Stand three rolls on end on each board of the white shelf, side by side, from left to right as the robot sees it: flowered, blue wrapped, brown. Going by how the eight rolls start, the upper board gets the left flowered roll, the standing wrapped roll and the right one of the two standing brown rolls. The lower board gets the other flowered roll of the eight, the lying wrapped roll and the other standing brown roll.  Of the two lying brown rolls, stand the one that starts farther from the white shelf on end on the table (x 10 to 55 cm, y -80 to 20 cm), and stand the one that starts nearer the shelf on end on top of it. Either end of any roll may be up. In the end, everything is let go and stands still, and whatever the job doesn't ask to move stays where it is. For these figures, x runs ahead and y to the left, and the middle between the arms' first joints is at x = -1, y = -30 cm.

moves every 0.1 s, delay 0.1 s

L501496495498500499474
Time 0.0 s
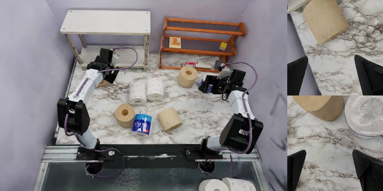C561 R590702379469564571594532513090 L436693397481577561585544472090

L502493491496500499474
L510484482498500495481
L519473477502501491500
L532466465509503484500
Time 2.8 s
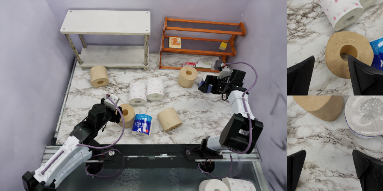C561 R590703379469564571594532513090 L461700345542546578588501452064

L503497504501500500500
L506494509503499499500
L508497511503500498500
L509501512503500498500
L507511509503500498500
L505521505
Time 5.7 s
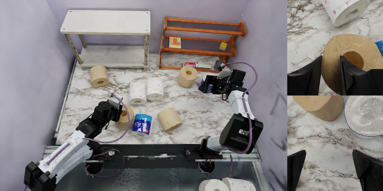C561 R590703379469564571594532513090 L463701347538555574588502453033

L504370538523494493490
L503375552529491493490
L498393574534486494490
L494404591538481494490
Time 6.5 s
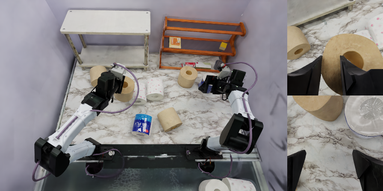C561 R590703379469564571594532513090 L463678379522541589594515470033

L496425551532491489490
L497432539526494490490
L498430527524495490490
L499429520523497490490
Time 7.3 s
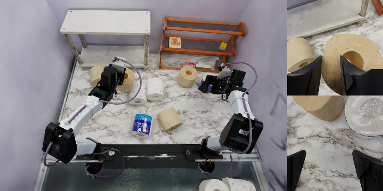C561 R590703379469564571594532513090 L463678391516533593596517478033

L499431515522497491490
L499442511519498492490
L500458506514499494490
L500474502509500496490
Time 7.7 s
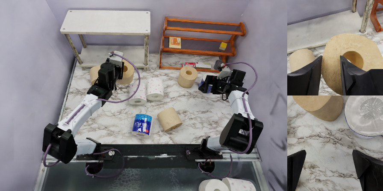C561 R590703379469564571594532513090 L462664395515518597598513483033

L501486501505500498490
L502494501
L501499501
hold
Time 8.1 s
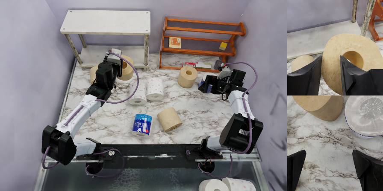C561 R590703379469564571594532513090 L462660396515513598598512484033

L502502500
L501502500
L501502500
L501502500
L501503500
L501503500
L501503500
L501503500
L505496505504503498490
L509488510509506495490
L510486520514508492490
L509488528517509490490
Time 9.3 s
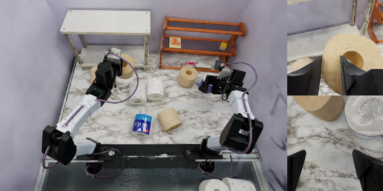C561 R590703379469564571594532513090 L463658397516508598598511483033

L503506541515509490490
L499524549512509490490
L502540558505508491490
L507548563499507491490
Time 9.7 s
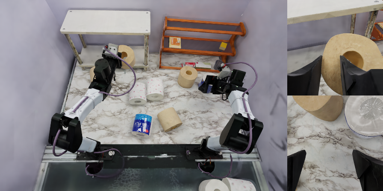C561 R590703379469564571594532513090 L461660413521493598598506480033

L514538566497506493490
L517517571499504494490
L516502563504503495490
L513502555506501496490
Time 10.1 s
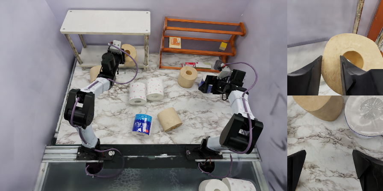C561 R590703379469564571594532513090 L466672435523497597597502477033

L508517535503501497490
L505528523501501497490
L502529511
L501522506
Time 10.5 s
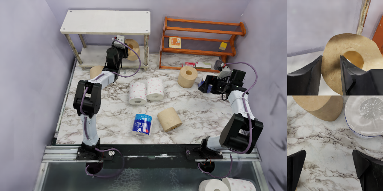C561 R590703379469564571594532513090 L469680445523497597597502477033

L500517503500501498490
L499517500
L499516499
L499515499
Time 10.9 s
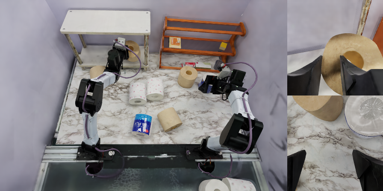C561 R590703379469564571594532513090 L469682446523495597597502477033

L498516498497501498490
L498516498497501498490
L499516498497501498490
L499515498497501498490
L499515497497501499490
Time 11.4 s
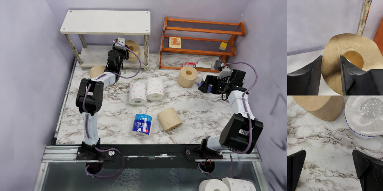C561 R590703379469564571594532513090 L469682446523495597597502477033

L499514497497501499490
L500510498
L501505499
hold
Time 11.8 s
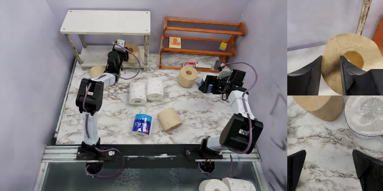C561 R590703379469564571594532513090 L469686445524497597597500476033

L500497500
L500498500
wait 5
L500499500500500500538
L500499500500500500538
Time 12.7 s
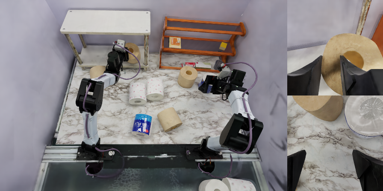C561 R590703379469564571594532513090 L469686445524497597597500476033

L500498500500500500535
L500502500
L500505499
L500505499
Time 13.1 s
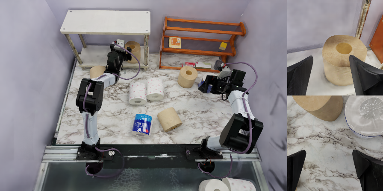C561 R590703379469564571594532513090 L469684445524494597597500476070

L500505499
L500505499
L500505499
L500504500
L500502500
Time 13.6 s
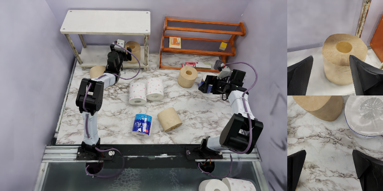C561 R590703379469564571594532513090 L469685445524496597597500476070

hold
hold
L500497500
L500496500
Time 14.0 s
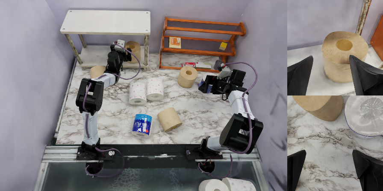C561 R590703379469564571594532513090 L469686445524498597597500476070

L500496500
L500496500
L500497500
L500497500
L500497500
L500495499499500501500
L500493498498500501500
L499485495
L499475493
L495462481
L492455470502499501500
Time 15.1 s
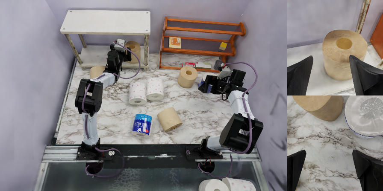C561 R590703379469564571594532513090 L468685444524501597597500476070

L492467448499499506494
L493487432495499510494
L511519425488502520495
L530540427483505529500
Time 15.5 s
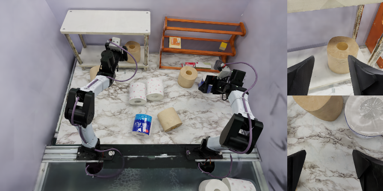C561 R590703379469564571594532513090 L465670429524498597597502476064

L547553430481510537500
L551561431480512542500
L543560429483514547500
L537555427486516550500
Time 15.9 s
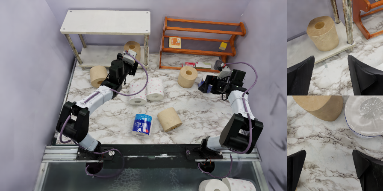C561 R590703379469564571594532513090 L484678404535520591587528460064

L531549423490520553500
L527544421493523555500
L521541418496527558500
L517538417499530559500
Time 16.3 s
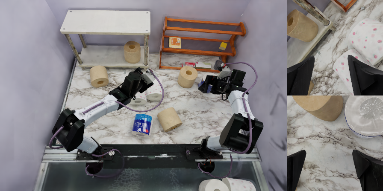C561 R590703379469564571594532513090 L497684382543538582561555443064

L512535417503534560500
L508532418506537559500
L504528421509540557500
L501526424511542555500
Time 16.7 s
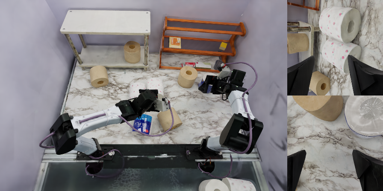C561 R590703379469564571594532513090 L506690355548556567505574433064

L496526427513543553500
L494525430514544551500
L489528433515546549500
L485532436515546548500
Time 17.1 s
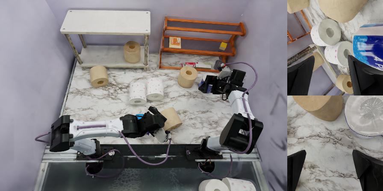C561 R590703379469564571594532513090 L510695330549570552447571454064

L478538442516546548500
L472544446517546549500
L468551455517544547500
L467553462517542545500
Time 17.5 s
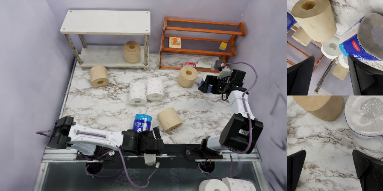C561 R590703379469564571594532513090 L508702309544580540413550495064

L471555475515534538500
L476555484513528532500
L478547498509517524500
L480539506507509518500
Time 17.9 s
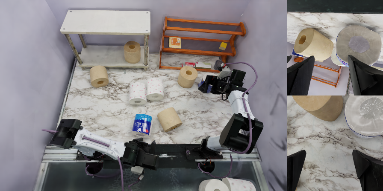C561 R590703379469564571594532513090 L501714300532587538407522529064

L485527506504505512500
L489519504503504509500
L491516503503503509500
L491515503503503509500
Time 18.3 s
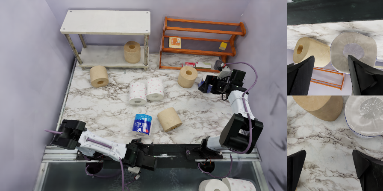C561 R590703379469564571594532513090 L500719301529588539407516534064

L490515503503502509500
L490514503503502509500
L490513503503502508500
L492508503502501506500
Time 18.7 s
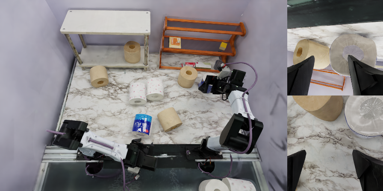C561 R590703379469564571594532513090 L499721301526588539407512535064

L494503502501501503500
L497500501
L497500501
L497499501
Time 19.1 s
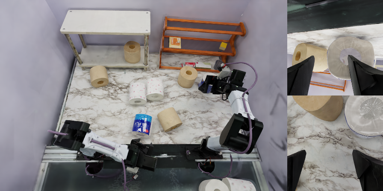C561 R590703379469564571594532513090 L498723301524589540407509536064

L498499501
L498499501
hold
hold
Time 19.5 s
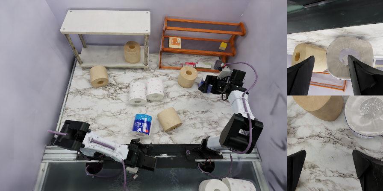C561 R590703379469564571594532513090 L497723301523589540407508536064

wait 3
L502502500501499501500
L504506500501499503500
L506508504501497504500
L508509508501496504500
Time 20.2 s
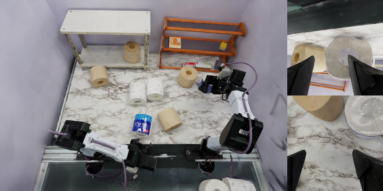C561 R590703379469564571594532513090 L497724302521589541407506536064

L512504517501492502500
L516499522500489499500
L518499523500489499500
L516502522500490500500
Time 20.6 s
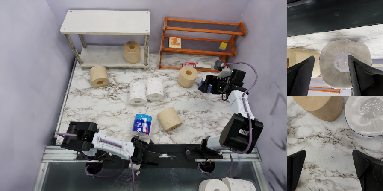C561 R590703379469564571594532513090 L497726307513589543404501527064

L514504515500493501500
L512504510500495501500
L512501505
L512499501
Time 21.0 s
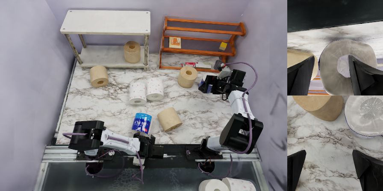C561 R590703379469564571594532513090 L498728313507589544402498519064

L511497500
L511497499
L511497499500500498460
L511497499500500498460
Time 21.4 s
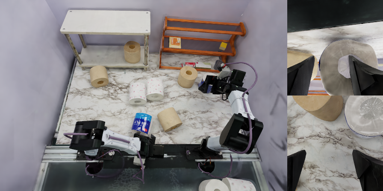C561 R590703379469564571594532513090 L498728313507589544402498519059

L510498499500500498460
L506500499500500499464
L503500499500500499467
L502500499500500499468
